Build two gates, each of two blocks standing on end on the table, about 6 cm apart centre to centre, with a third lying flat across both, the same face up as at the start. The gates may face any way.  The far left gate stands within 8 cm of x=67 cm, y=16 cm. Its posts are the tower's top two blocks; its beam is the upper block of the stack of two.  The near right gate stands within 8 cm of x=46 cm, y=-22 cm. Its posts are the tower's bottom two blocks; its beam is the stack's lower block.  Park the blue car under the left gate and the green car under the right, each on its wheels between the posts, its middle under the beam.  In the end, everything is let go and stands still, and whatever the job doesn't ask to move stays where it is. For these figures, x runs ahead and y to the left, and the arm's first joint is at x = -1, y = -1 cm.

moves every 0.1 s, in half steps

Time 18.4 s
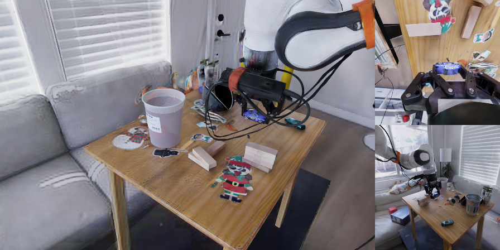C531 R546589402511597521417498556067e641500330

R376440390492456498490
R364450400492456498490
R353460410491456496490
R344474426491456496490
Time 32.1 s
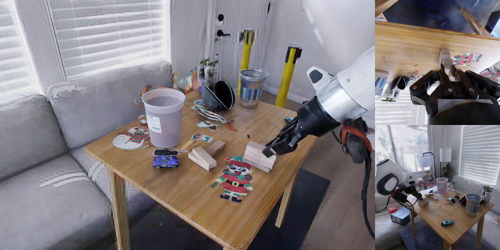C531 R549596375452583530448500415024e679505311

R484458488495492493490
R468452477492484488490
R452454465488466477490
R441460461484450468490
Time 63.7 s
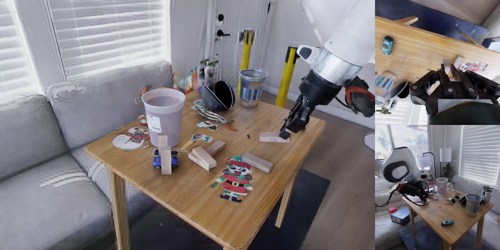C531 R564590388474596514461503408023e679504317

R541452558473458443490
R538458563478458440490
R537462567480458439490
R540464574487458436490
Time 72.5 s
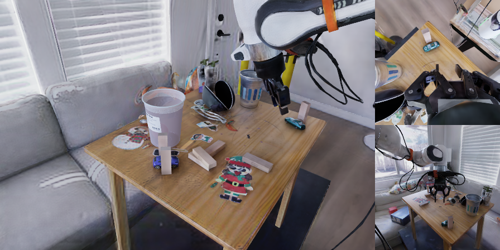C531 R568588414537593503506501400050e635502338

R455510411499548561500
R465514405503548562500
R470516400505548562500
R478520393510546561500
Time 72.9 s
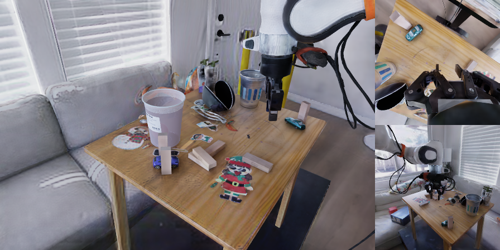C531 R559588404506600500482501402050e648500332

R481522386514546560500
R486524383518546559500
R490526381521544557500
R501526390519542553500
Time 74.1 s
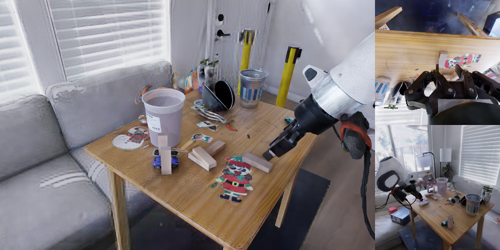C531 R550597374458587526443498418050e677505309

R516510503505502497500
R516510503505502497500
R514510501505502497500
R512508501
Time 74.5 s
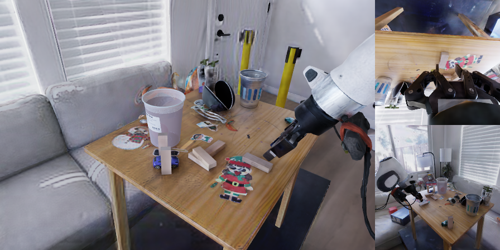C531 R551597375459587528442499418050e677505309

R508506500
R506502499
hold
hold
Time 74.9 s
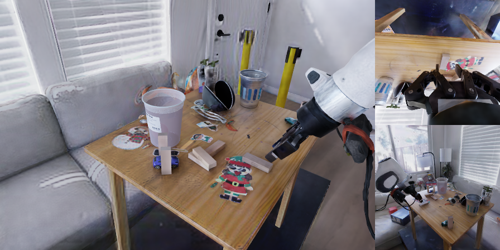C531 R552598375460587529442500418050e678505308

hold
hold
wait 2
R495510503502504502500
R491518504503506505500
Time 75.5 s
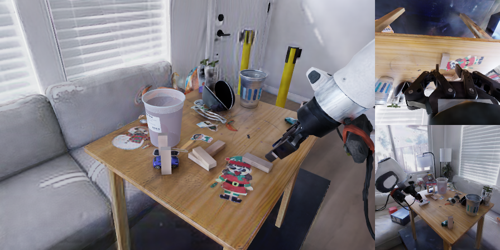C531 R552598375459587529442500419050e678505307

R489528506507510508500
R487536505507512508500
R489540506505512507500
R488540508503508505500
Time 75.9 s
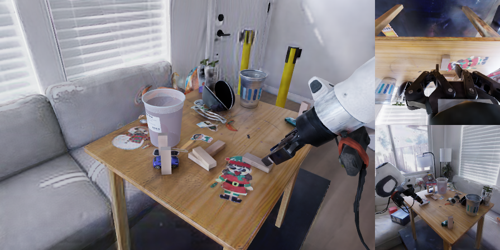C531 R551602375457583535437500422050e673505305

R490534508
R491530506
R491522504
R491518504
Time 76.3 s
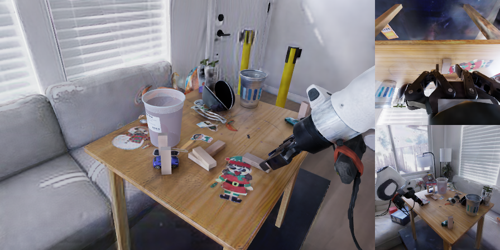C531 R551606376457583536436500423050e669503305

R493512503
R493508503
R493506503
R494504501
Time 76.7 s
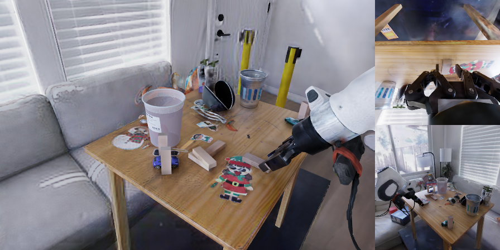C531 R550606376457583536436500423050e668503305

R494504501498500500460
R496504501498500500460
R495502503498500500460
R495500503500500500462
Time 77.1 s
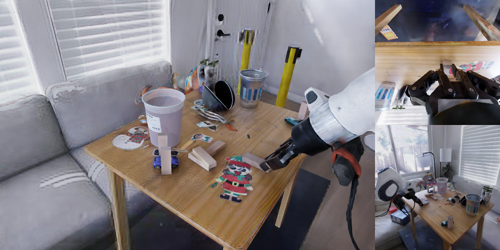C531 R550607376457583536436500423026e667503306

R495498503500500500471
R495496503500500500476
R496498501500500500476
R498498502500500500476
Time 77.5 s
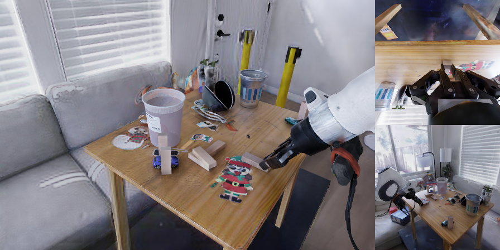C531 R550607376457583536436500423024e667503306

hold
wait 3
R502484500
R504466503
R511454515492492490490
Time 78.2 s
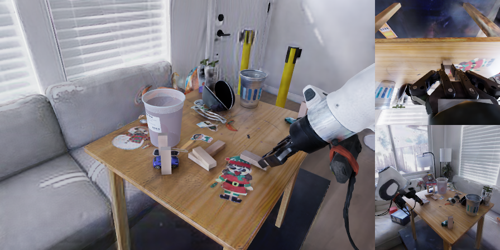C531 R549605377457583536436500423024e668503307

R523446525486482481490
R530444533476468466490
R532450533468458458490
R530456533466450450490
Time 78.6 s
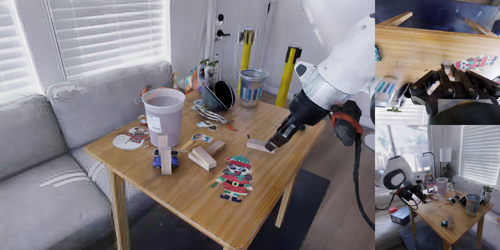C531 R554598384466590527443503418024e673503312

R524464532464446447490
R519472535465444444490
R513478537466444440490
R510480541470444437490
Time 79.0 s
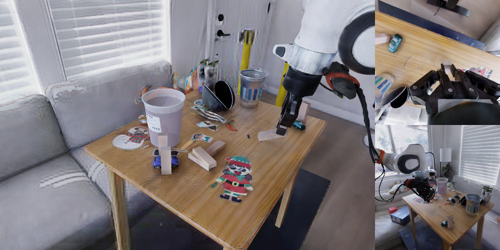C531 R563592393494600507468504405024e664500323

R509480545473444435490
R512480550479444434490
R515478554483444433490
R517478555490444432490
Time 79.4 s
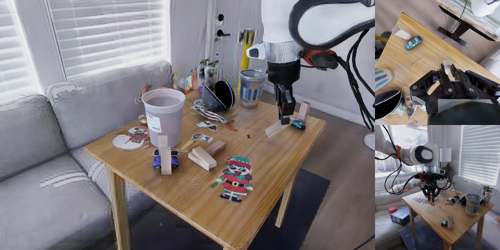C531 R568589402526597502494504400024e646500332

R519476555494446433490
R517474553498446434490
R518474549499448436490
R518476543502452441490
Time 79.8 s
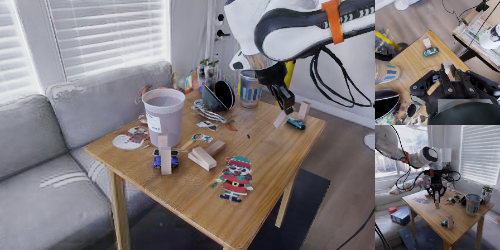C531 R573586413555582515520505402024e632503338

R518478539503456446490
R518482532504460450490
R517484528505464456490
R519490525504468462490
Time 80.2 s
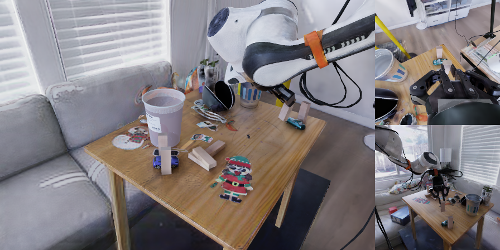C531 R576584421569565532538505408024e626505339

R524496521503472468490
R526512512499480475490
R526526503495486483490
R518524494494490491490
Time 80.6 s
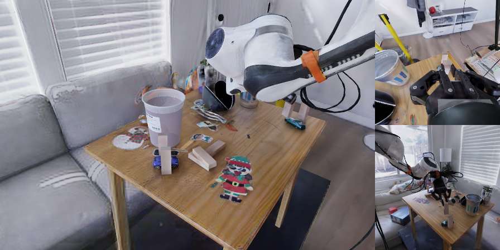C531 R579584426573556539545504411024e624506340

R510518490493492496490
R504510489492492498490
R502506488492494500490
R502506488492494500490
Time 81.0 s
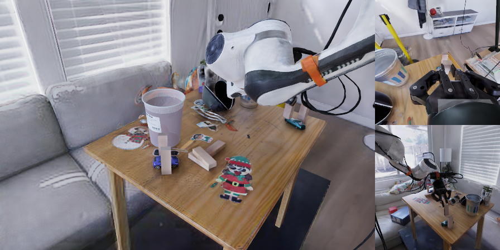C531 R580586426574554540546503411024e623506340

R502506488492494500490
R508520491494494501490
R513532495496496501490
R515532495
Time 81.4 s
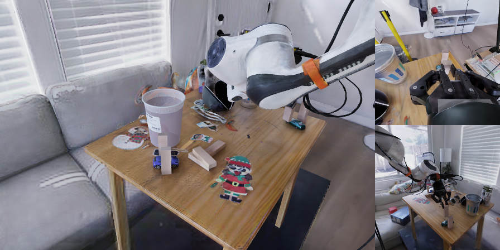C531 R581589426573555541549500413024e624506340

R515528497
R511516496
R505506497
R503500496
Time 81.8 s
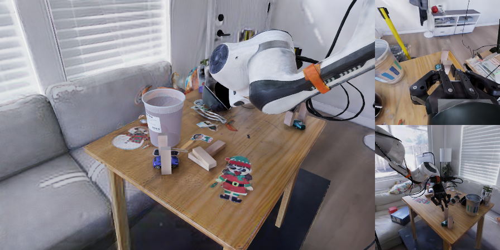C531 R582592426573555540549499413024e624506340

hold
R503498496
hold
hold
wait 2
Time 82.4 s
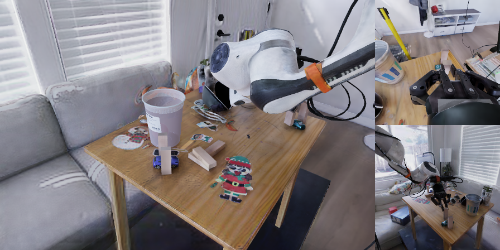C531 R582592426573556541549500413024e624505340

hold
hold
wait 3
R502506500
R506514501
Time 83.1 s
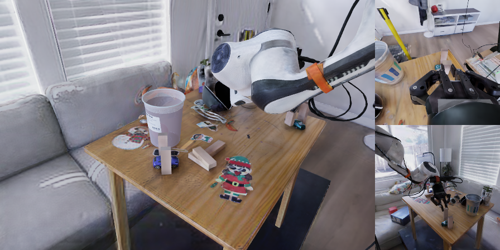C531 R582592425572556541549500413024e625505340

R506516501
R504516501
R502510502
R500506502
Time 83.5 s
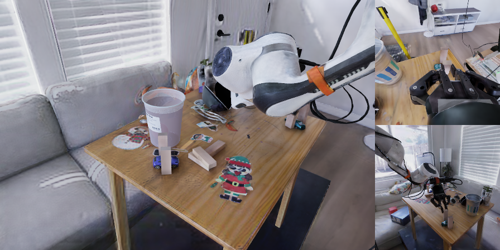C531 R583594425572556541549500413024e625505340

R498504502
hold
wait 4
R500502502498500500527
R500502502500500500527
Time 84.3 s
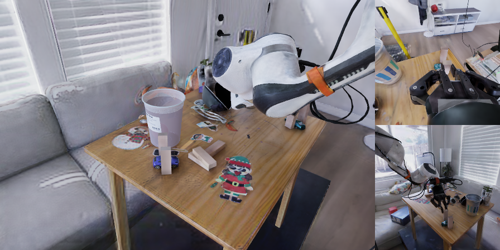C531 R583594425572556541549500413028e625505340

R500500502500500500527
R500500502500500500519
R500498502500500500510
hold
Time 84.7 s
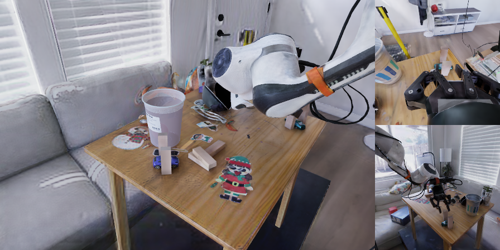C531 R583594425572556541549500413051e625505340

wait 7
R492482498
R487466495
R466458485497506505500
R451452471492512507500
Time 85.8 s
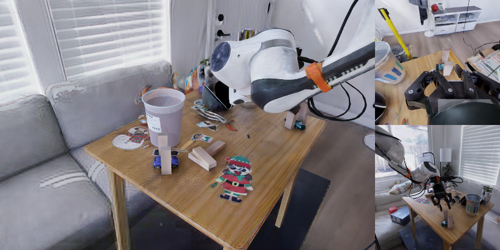C531 R581591426571557541548503412050e624506340

R433460451486530518500
R419472440480542526500
R407484435480554535500
R401490434482560539500
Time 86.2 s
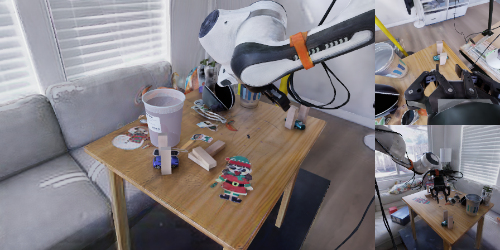C531 R570586419567571524531503405050e621507341

R401496436485564542500
R401498436487566542500
R402498432491566543500
R402496430493566543500
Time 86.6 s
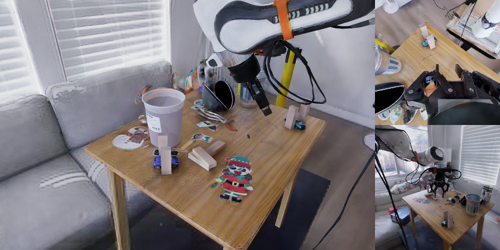C531 R556586411552586501498503400050e617509344

R405496427499566543500
R403498428503564546500
R407500425509564545500
R415498419511564545500
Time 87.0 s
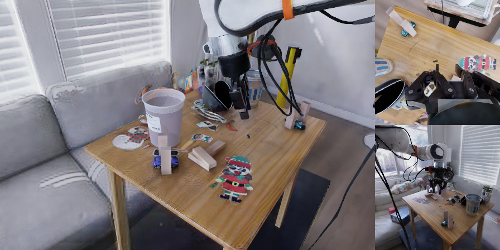C531 R540586404529595492466503406050e619508344

R423502408515564544500
R427504399518562543500
R434506394520562541500
R439510393522562539500
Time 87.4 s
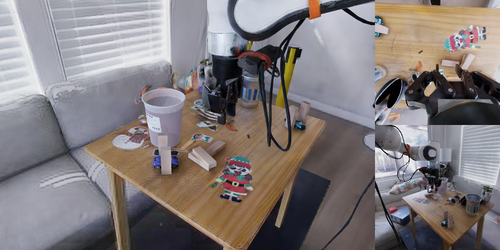C531 R525586395505600500437503422050e626505338

R448514399522558533500
R460518410525554528500
R467524422522544521500
R470528428519534516500
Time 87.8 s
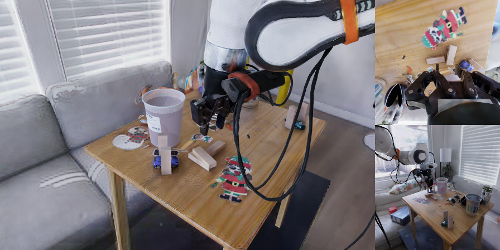C531 R515588384491599513419500442050e631502333

R481532445512522509500
R490534461507514504500
R501526476502508500500
R505518485
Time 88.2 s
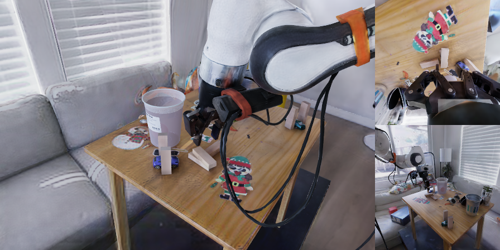C531 R512591379489598518415500448050e631502332

R506512489
R508510489
R508510489
R508510489
R506510489
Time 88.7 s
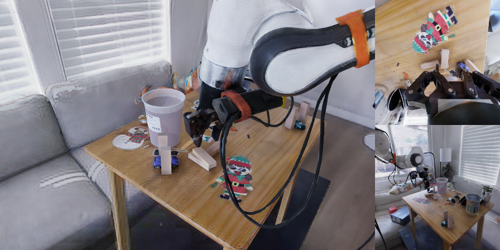C531 R512592379489598517414500449050e631502332

R504506491
R504502493
R503498496
R502498498
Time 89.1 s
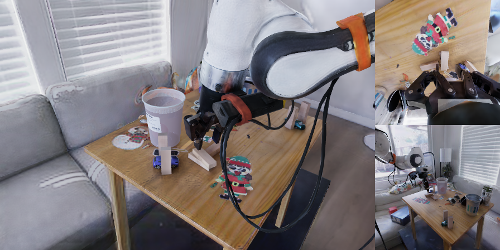C531 R512593378490598517414500449050e631502332

hold
hold
hold
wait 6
R497516504
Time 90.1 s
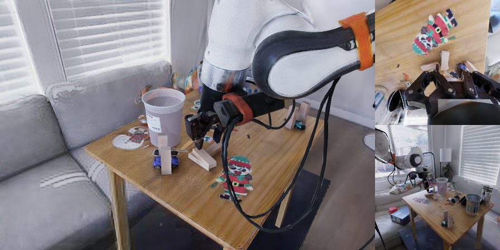C531 R513593377490598518414500449050e632502332

R497530505
R496544509
R493552513
R491550514
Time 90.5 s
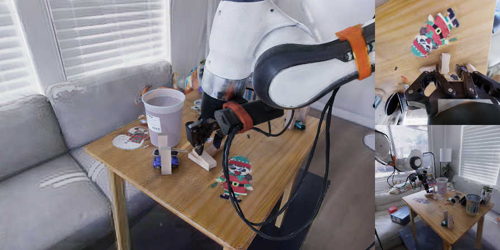C531 R513598377489598518415500448050e631502332

R490546516
R490534516
R490526516
R491516514
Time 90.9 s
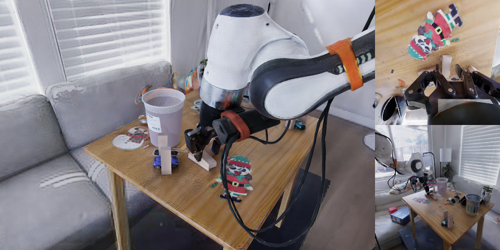C531 R512602378490598517415500448050e629503333

R493510513
R493508513
R493506513
R493506513500500500460
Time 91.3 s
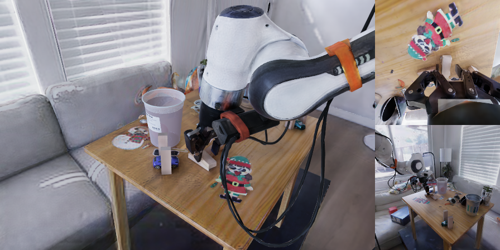C531 R512603378489598517415500448049e629503333

R493506513500500500460
R494506511500500500460
R494506507500500500462
R495502505500500500471
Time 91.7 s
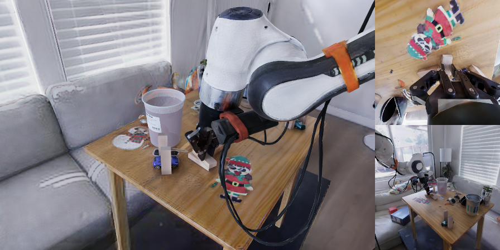C531 R512603379489598518414500449024e628503333

R495500503500498500476
R495500503500498500477
R495500503500498500477
R496502501
R498502502
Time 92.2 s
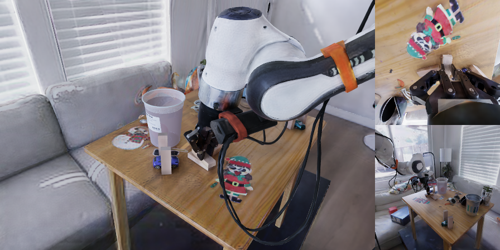C531 R512603379489598518414500449023e628503333

hold
hold
R500488500
R500474498
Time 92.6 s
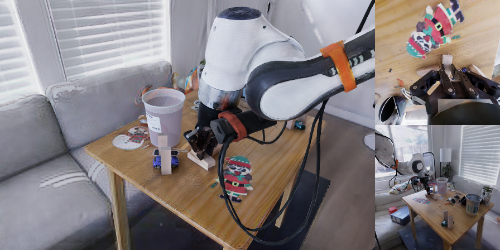C531 R511603380489598518415500448023e628503333

R489448492500508500490
R483428484500516498490
R470410475498526498490
R456400466498534498490
